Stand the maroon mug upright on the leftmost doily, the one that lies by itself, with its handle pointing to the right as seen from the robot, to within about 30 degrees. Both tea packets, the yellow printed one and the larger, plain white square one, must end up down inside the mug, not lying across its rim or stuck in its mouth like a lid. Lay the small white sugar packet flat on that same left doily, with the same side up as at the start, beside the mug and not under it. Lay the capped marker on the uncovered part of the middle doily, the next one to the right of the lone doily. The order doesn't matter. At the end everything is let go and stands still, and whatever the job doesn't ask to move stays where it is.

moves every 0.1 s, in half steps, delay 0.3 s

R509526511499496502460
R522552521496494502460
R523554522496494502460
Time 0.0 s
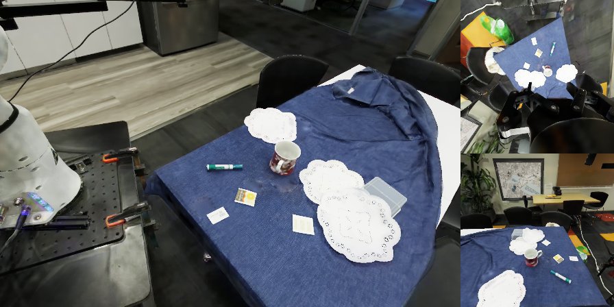C545 R518526370520598502473503596089e389465334

R531568529496492502466
R535572530494490500475
R540580534494488500485
R532560524496488499494
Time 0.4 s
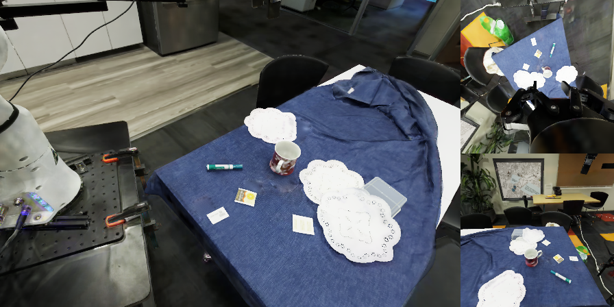C545 R519532372518598502472504596062e392465335

R533562523494488498500
R535564524494488498500
R538574529493486499500
R532560524493488499500
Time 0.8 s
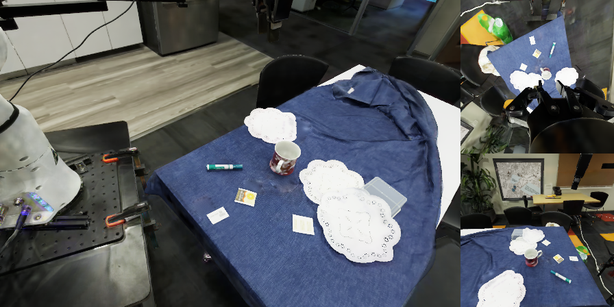C545 R523542377516599501468504595042e399465338

R535566524493486499500
R538568527493486499500
R542574531493484499500
R538558527494488498500
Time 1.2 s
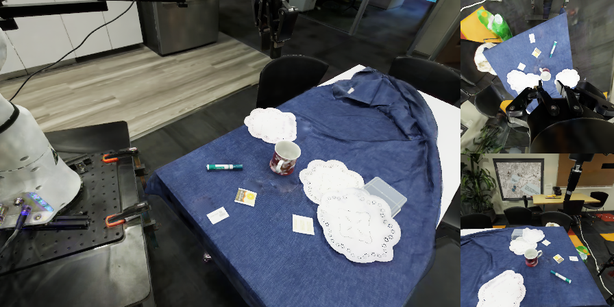C545 R527554381515599499464506593042e407465341

R542560528494488498500
R545562530494486498500
R550570534493486499500
R544556529493488499500
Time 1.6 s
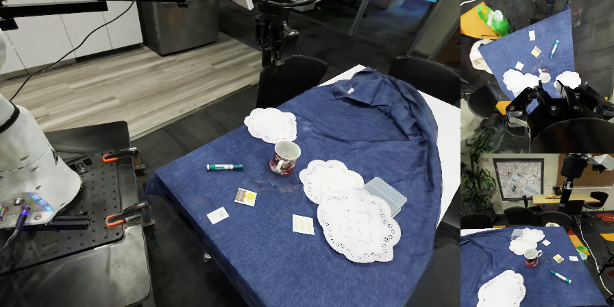C545 R530564384514599498460508591042e413466343

R545560530493486499500
R549564531494486498500
R551570535494486498500
R545558530494488498500
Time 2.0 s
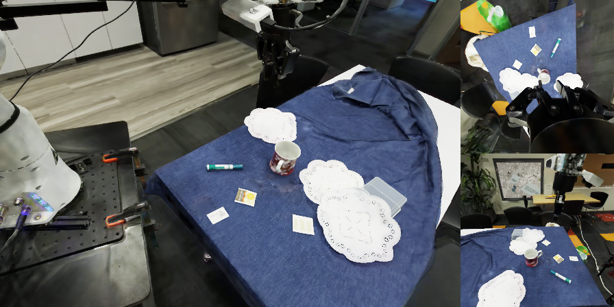C545 R534574388513599496456510589042e421468347

R547562532494488498500
R550564534494486498500
R553572537493486499500
R545556530494488498500
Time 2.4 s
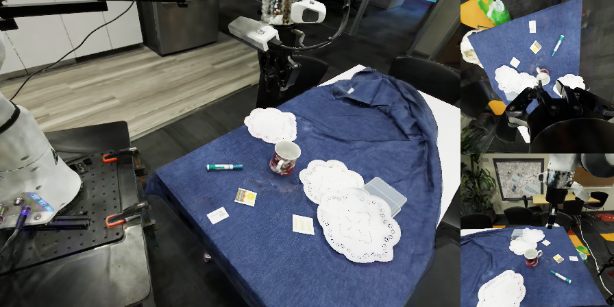C545 R538584392513599494452512587042e430472351

R547562532494488498500
R550566534494488498500
R551572535494486498500
R553580540493486499500
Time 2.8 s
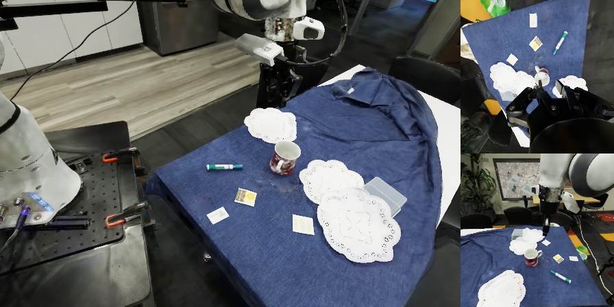C545 R542594396513599492448514584042e438476355

R556586539493486499500
R554582538494486498500
R554584535494486498500
R552586534494486498500
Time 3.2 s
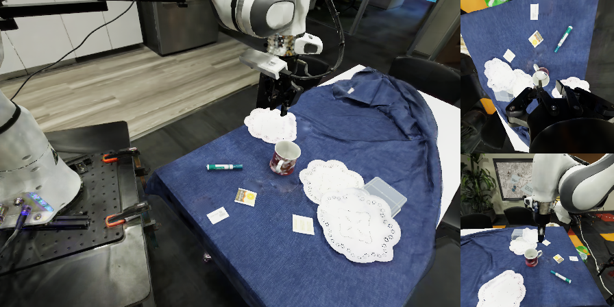C545 R547606401512599489443516581042e447484359

R549576531494486498500
R548572527494486498500
R545564525494486495500
R541556519494488495500
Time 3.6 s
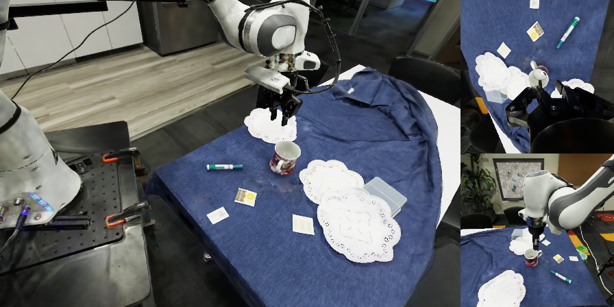C545 R550618405512599488439517578042e454491363

R537546515495488496500
R533530510495492496500
R530522507497492495500
R527518505497492495500
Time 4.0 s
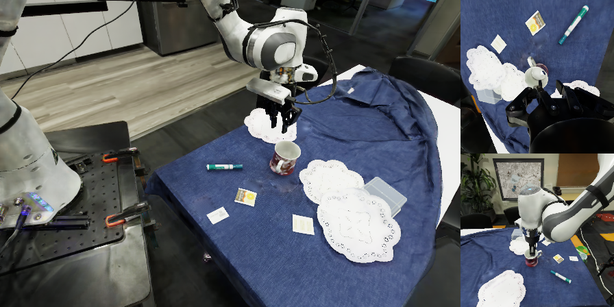C545 R553629408512598486436518575042e459499367

R524518502497492495500
R521518502495492496500
R520520501495492496500
R521520502498492496500
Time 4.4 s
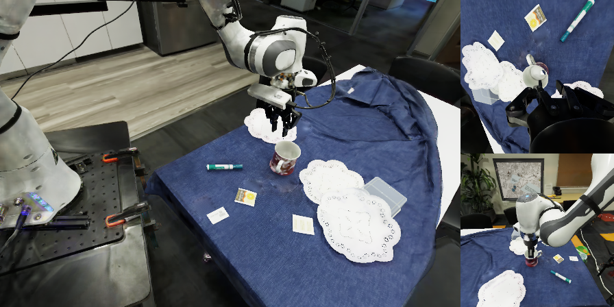C545 R555632409512598486435519574042e461503368

R520518501498492496500
R520512501498494496500
R520506501498494496500
R520500501498494496500
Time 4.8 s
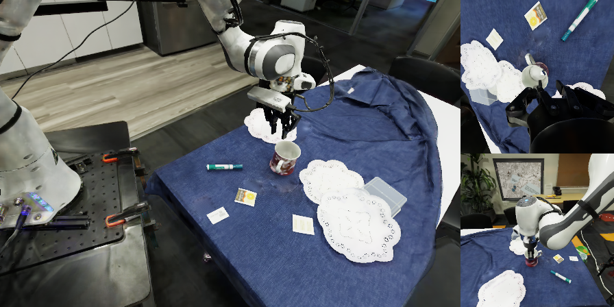C545 R555635409512598485434519573042e462505369

R518498500498494496500
R518498500498494496500
R517498499498494496500
R514500499498496496500
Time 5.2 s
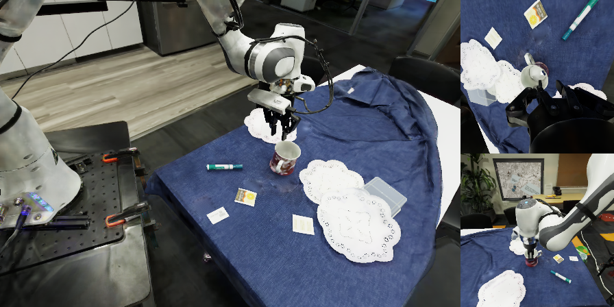C545 R555636409512598485434519573042e463506369

R510500501
R504502501
hold
hold
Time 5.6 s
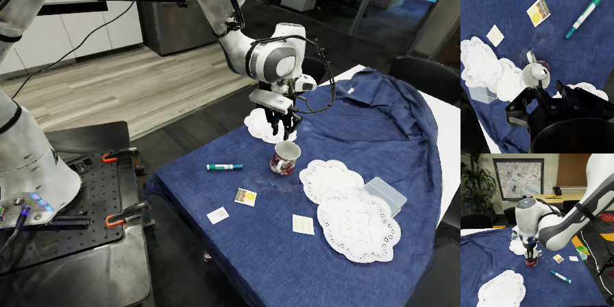C545 R557636409514598485433520571042e463506370

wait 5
R500518497
R498532496
R500536494
R500540494
R500536497
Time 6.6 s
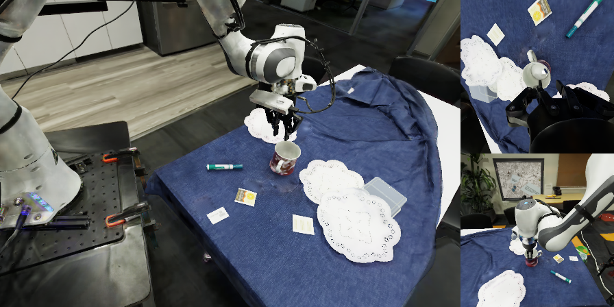C545 R557637409514598485432521571042e463507370

R503532500
R503522500
R504520501
R504518501
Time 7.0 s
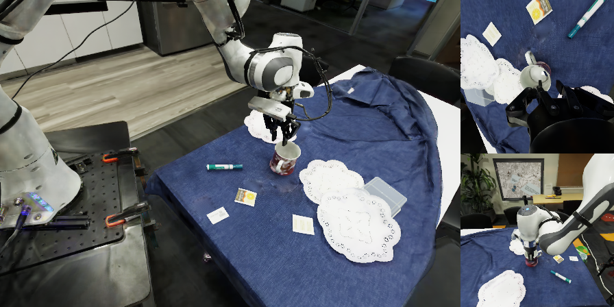C545 R557643408514598485432521570042e464510371

R503520503
R503520503
R502518501
R502512501
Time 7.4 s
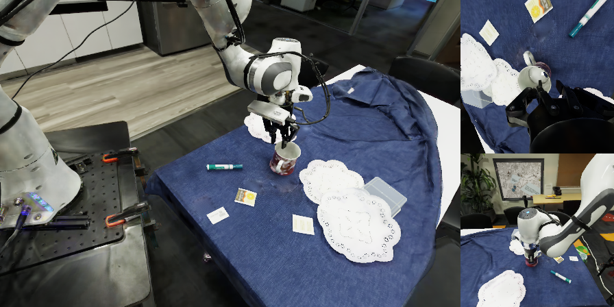C545 R557645408514598485432521570042e465512371

R503506500
R504502501498502499460
R503500503498502499460
R502500501500504500460
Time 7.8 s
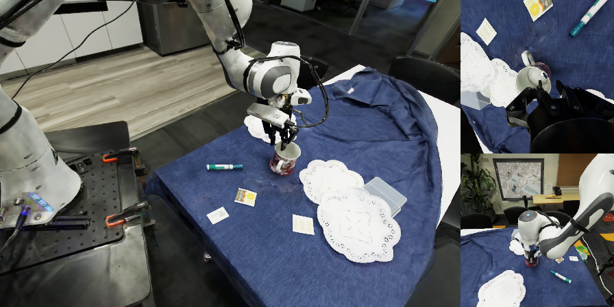C545 R557648408514598485432521570042e466513371

R499502502500504500470
R498502499500504500479
R498502499500502500489
hold
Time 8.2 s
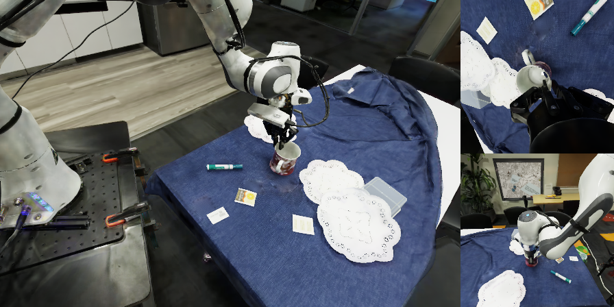C545 R557648408515598485432521570016e466513372

hold
R497474500499496502500
R499450504499490502496
R500430528499476502496
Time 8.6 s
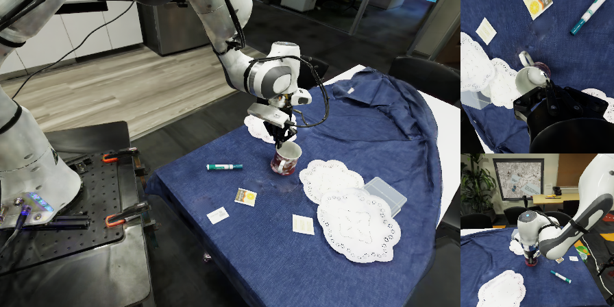C545 R558648409515598485432521571005e466513372

R500412552499462502496
R498416577500454503496
R496428591499452504496
R496446585499456504496
R499464585497458503496
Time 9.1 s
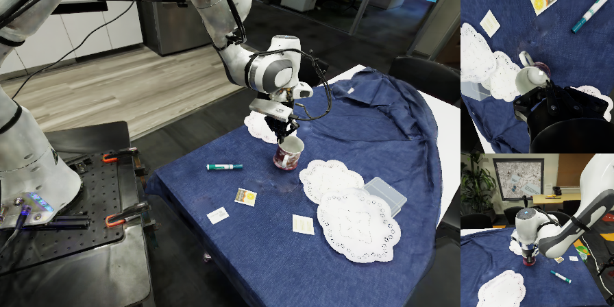C545 R559643413517598486427522564005e465512372

R503474589497460503496
R508482593497460503496
R513490600499460502496
R516496602500458503496
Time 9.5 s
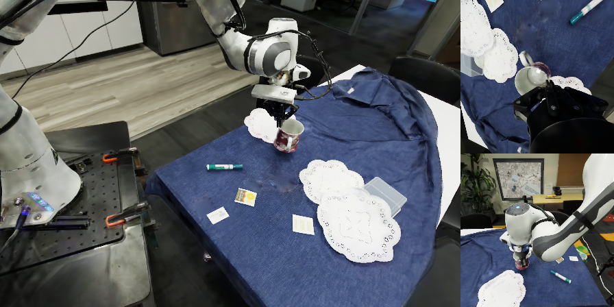C545 R558636428519598490414522547005e464512374

R517498598500460503496
R519504598500458503496
R521508596499456502496
R520508585499460502496
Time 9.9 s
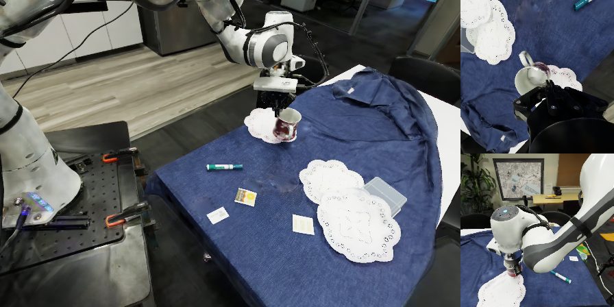C545 R558635440520598493408522533005e464517378

R519518574500462500496
R519522561502466501496
R518520550502468501496
R518520534502474501496
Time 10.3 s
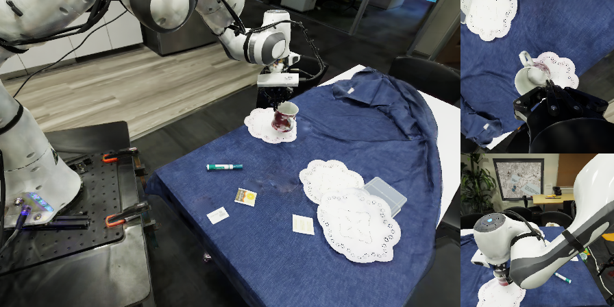C545 R559638453521598496404522516005e465526382

R516516524502478501496
R514512517502482501496
R511506515502486501496
R510502513502488501496
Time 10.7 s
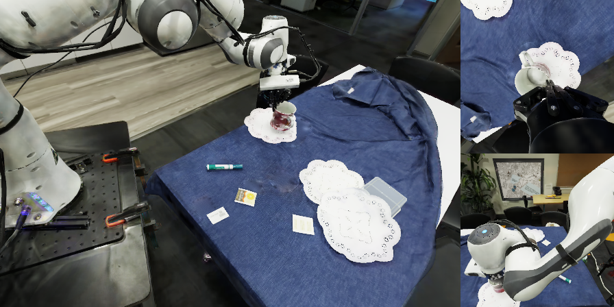C545 R560644459521598498402522504005e465535384

R508500512502490501496
R508500512502492501496
R507502511502492501496
R504502508502492501496
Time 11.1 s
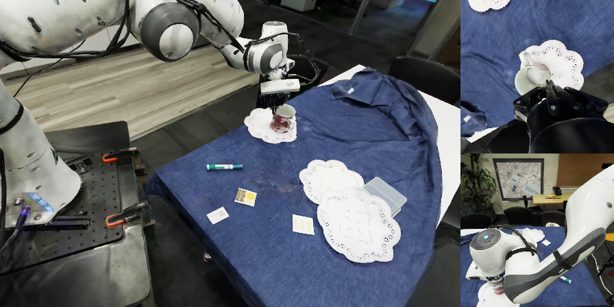C545 R560647459522598499402522501005e466539385

R502502507500492503496
R502502507500492503496
R500502506500492503496
R500502506500492503496
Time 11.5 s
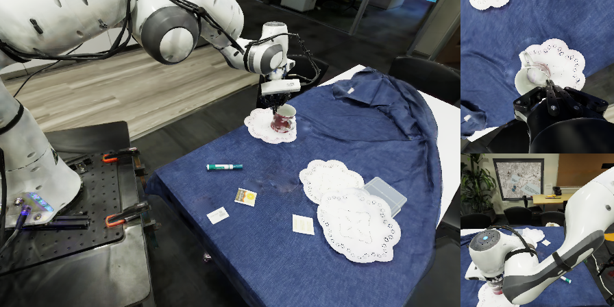C545 R561648460522598499402522500005e466541385

R500502506500492503496
R499502504502494504496
R499502504
R497502503
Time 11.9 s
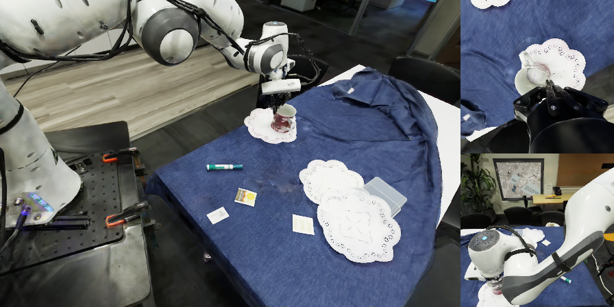C545 R561648460522598499402522499005e465541385

R496502502
R496502502
R496502502
R494502500
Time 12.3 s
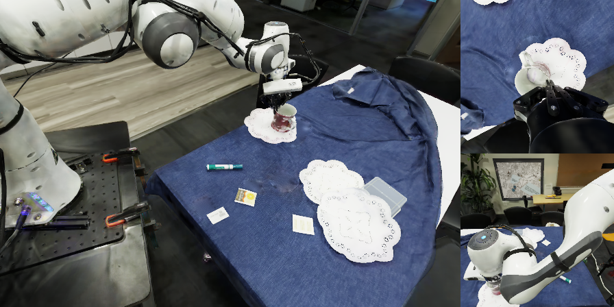C545 R562648461521598500402521497005e466543385

R494502500
R494502500
R494502500500502500532
R494500500500502500532
R494500500500502500530
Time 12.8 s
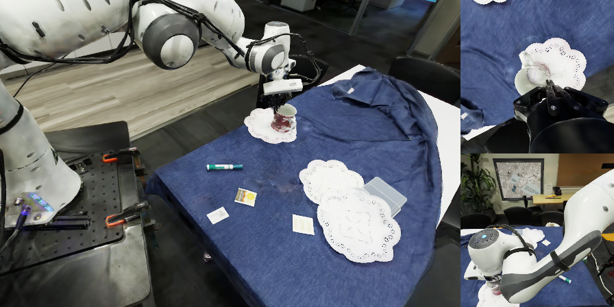C545 R562648461521598500402521497005e466543385

R500496500501502498521
R504464498500502497512
R507438498
R502424486500512500500
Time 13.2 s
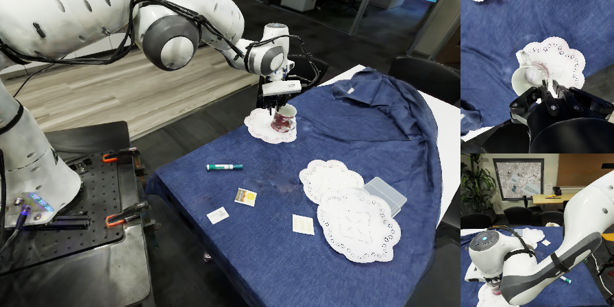C545 R560649461520598500402520497033e466543385

R493420471499524502500
R482436438498540506500
R474454407495550506500
R469472385495554506540
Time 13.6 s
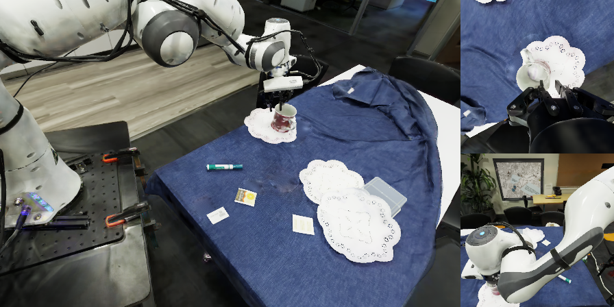C545 R562643462521598502402521500037e466539384

R465482374495556506540
R470484396496544505540
R467486399499544504540
R467488399500544503532
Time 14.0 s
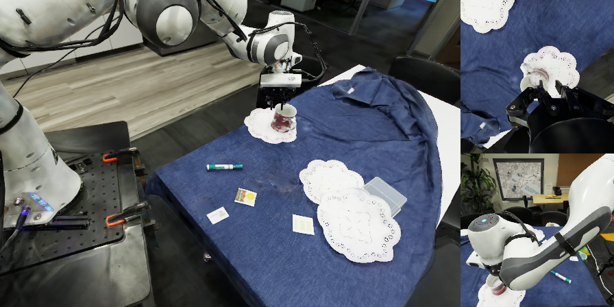C545 R560639454517598497404518520043e466530382

R471488410500540500523
R471490405500540500514
R469490400500544500505
R470490409501540498500
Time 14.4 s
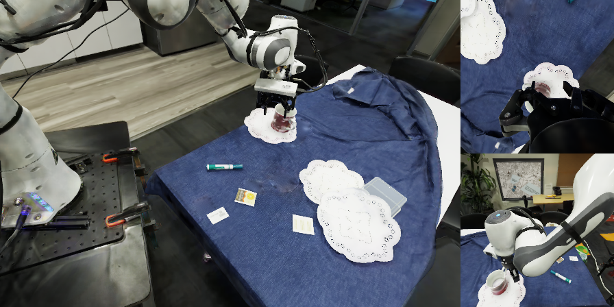C545 R556640439512599493410514542083e466521377

R469490403503542500500
R468492402503544500500
R470490409503540500500
R471490405503540500500
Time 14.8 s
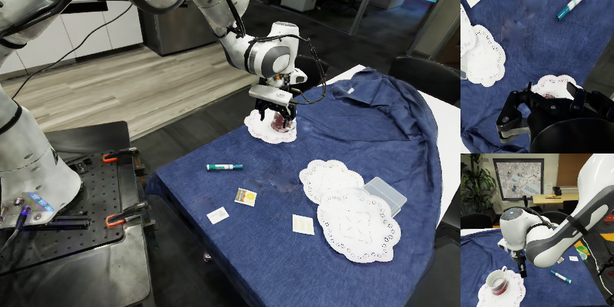C545 R553642427509599492419512558089e465514374

R469492403503542500500
R471492410501540498500
R471492407501542498500
R469492406503544500500
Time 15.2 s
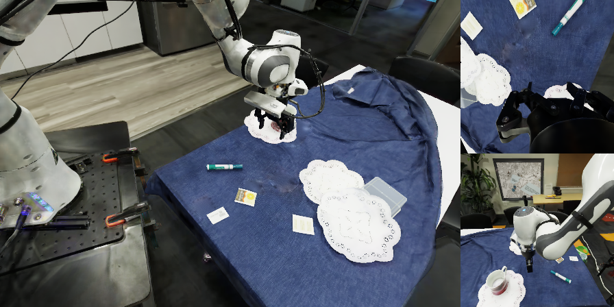C545 R550644415506599492432510572089e465509370

R470492415504540498500
R471492410504542498500
R471494407504544498500
R473492417503540497500
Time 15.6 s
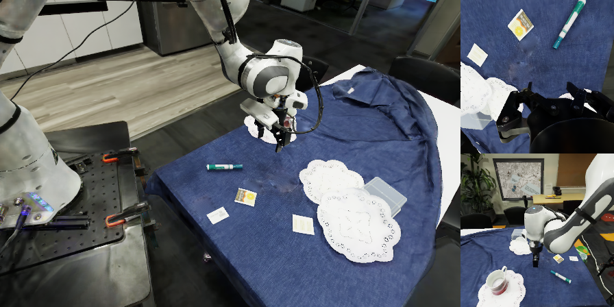C545 R547645404503600492445509583089e464506366

R473496414503542497500
R471498413504544498500
R474498426504538498500
R475502421504542498500
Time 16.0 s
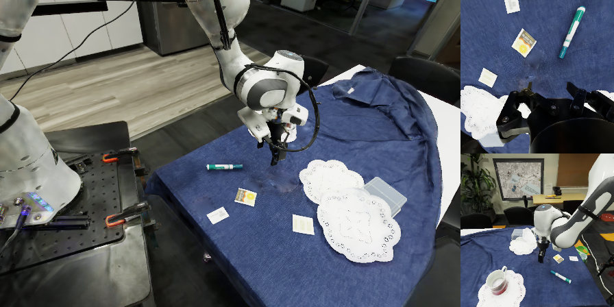C545 R544647392501600493462507592089e464503362

R476506417504546495500
R479502432503540497500
R479510429503542497500
R479516429504546495500
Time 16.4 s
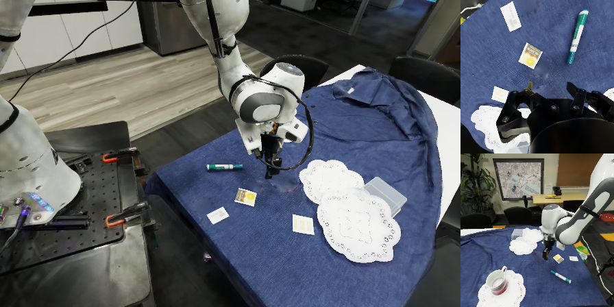C545 R540651379499600495484504599089e464502358

R484510445504538495500
R486520449503538497500
R489526457503536497500
R493526468503532497500
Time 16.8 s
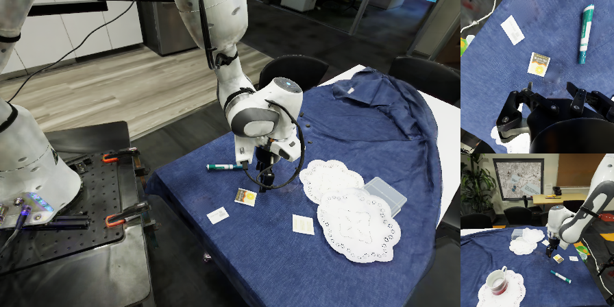C545 R537655369498600498504503600089e465502355

R498532477501526496500
R500534484501522496500
R503532490501518496500
R506524492500514497500
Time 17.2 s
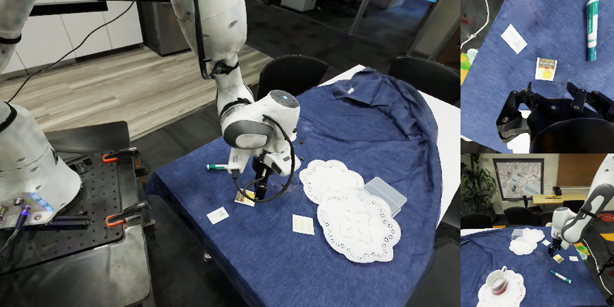C545 R535658364498600499518501598089e467503353

R510518495500510497500
R514516496500508497500
R515516497501506496500
R518518497501506496500
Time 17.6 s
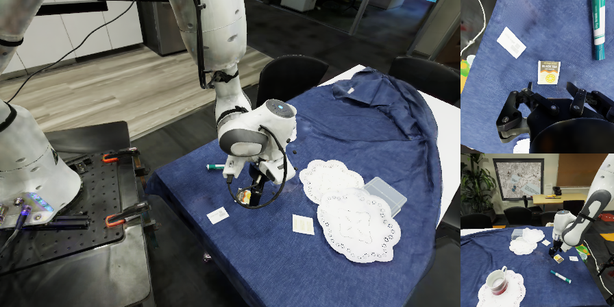C545 R534663363498600500524501597089e468505353

R517522499501504496500
R517518499
R517512501
R517506501
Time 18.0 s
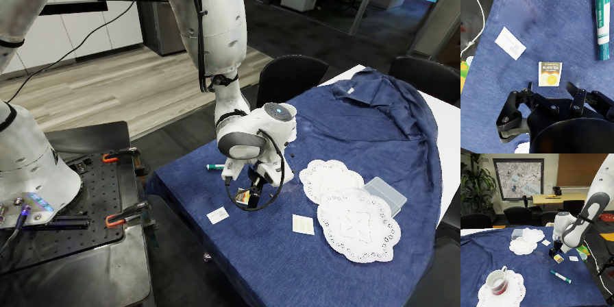C545 R534665363498600500525501597089e469507353

R517502501
R517500501
R517500501
R514500502
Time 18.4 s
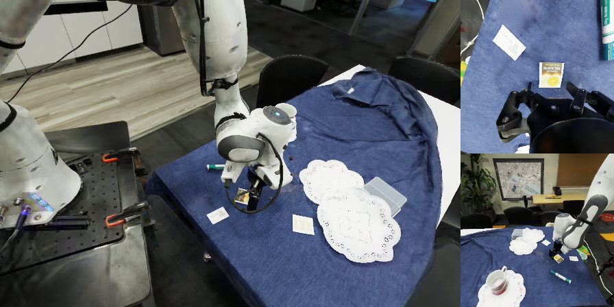C545 R534667363498600500525501597089e470508353

R509502502
R504502501
hold
hold
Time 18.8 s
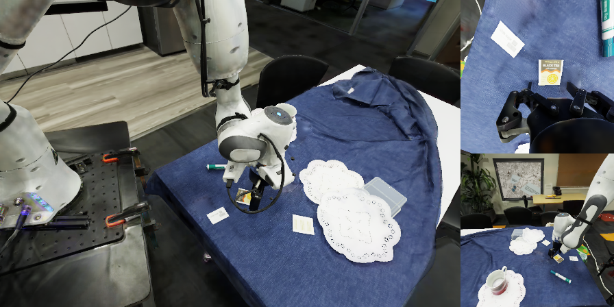C545 R536666363499600500526500597089e470509353

hold
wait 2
R498500499497500500460
R498502499497500500460
R498502499497500500460
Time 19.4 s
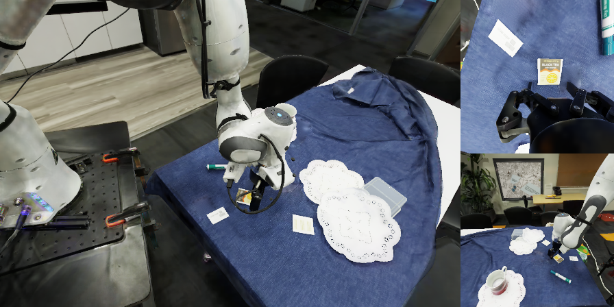C545 R536667363500600501527500596089e470509353

R498502499497498500460
R498502499497498500460
R494506500499498502460
R494508500499498502460
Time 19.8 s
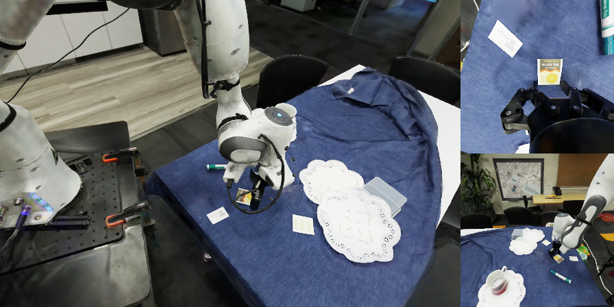C545 R536667363500600501527500596062e470509353

R494506500499498502460
R494506500499498502460
R494506500
R494506500
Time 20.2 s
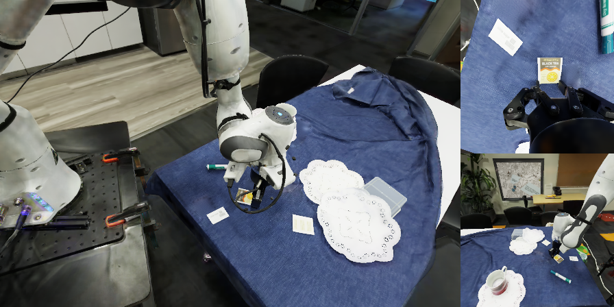C545 R537666363500600500527500596055e470509353

R494506500
R494476500499496502490
R494446500499492502490
R498400506499480502490
R497356510499470502490
R496326523500458503490
R487356518499466504490
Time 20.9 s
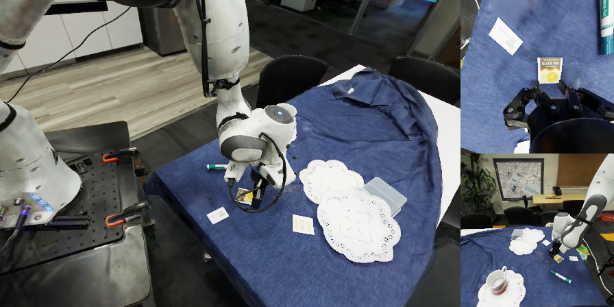C545 R538664364501600500524500597055e468506353

R484356528500462506490
R489370551499456504490
R499374575499448504490
R509396589499452504490
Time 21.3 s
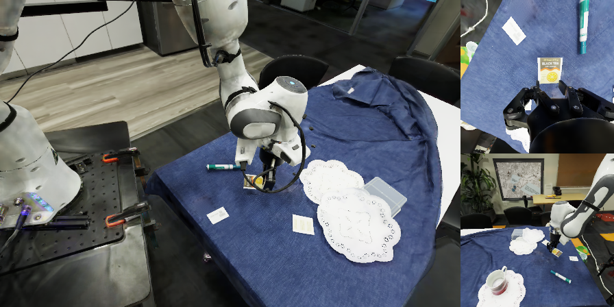C545 R541647367502600500510500599055e463497352

R517420591499458504490
R523442585500462503490
R518462560500470503490
R523476559500472500490
